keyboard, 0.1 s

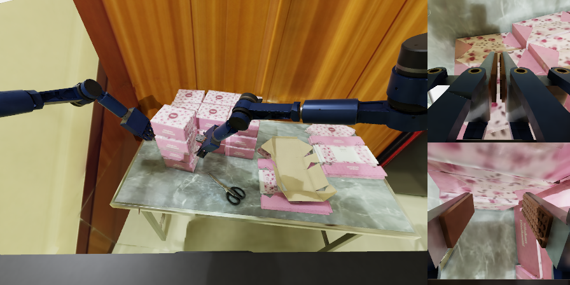R -67 622 549, -43 81 40, 24 -33 91, 49. L -255 617 592, 47 87 11, 24 -25 94, 2. Base. Camera 746, 0 73 68, 100 0 0

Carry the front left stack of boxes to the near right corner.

R> f3 w1 k1 L> d1 f2 s1 z2
